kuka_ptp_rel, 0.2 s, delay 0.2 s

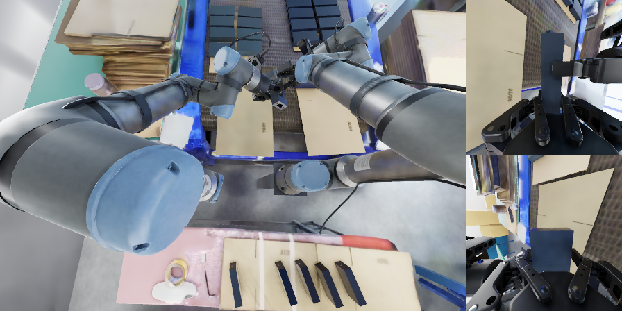R joints -82 -90 -125 -58 135 -3, 403 -158 314, -12 69 -71, 11 -70 -70, 87. L joints -108 -88 -133 -24 51 -37, 343 -159 324, 12 -70 -71, 12 -70 71, 35. Camera -57 19 911, 22 1 -98, 3 -100 0

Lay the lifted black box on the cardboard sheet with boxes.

R: PTP_REL {A1 0.00, A2 0.00, A3 -0.01, A4 0.02, A5 -0.05, A6 0.01}
R: GRIP(47.2)
L: GRIP(0.0)
